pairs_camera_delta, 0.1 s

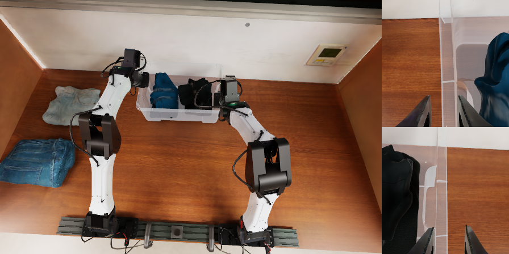R 150 -137 913, 7 -35 94, 100 1 -7, 24. L -232 -214 965, -2 -13 99, 100 7 3, 24. Camera 893, 2 -45 -89

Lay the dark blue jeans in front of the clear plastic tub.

R: position x=-4 y=+0 z=-71 rotation rx=+2.7 ry=-4.0 rz=+1.0 grip=+18 | L: position x=+3 y=-14 z=-84 rotation rx=+3.8 ry=+2.2 rz=-1.3 grip=+18
